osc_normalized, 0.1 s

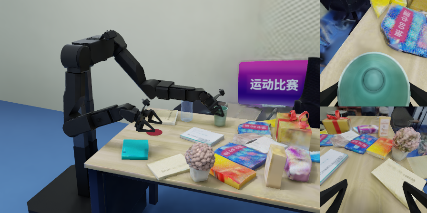R 444 -230 157, 93 0 -36, 1 -100 0, 99. L 672 253 81, 64 30 -70, 43 -90 0, 76. Camera 977 -1674 820, -31 88 -34, 94 34 0

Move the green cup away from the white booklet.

[0.000, 0.000, 0.000, 0.000, 0.000, 0.000, -0.99, 0.000, 0.000, 0.000, 0.000, 0.000, 0.000, -0.39]
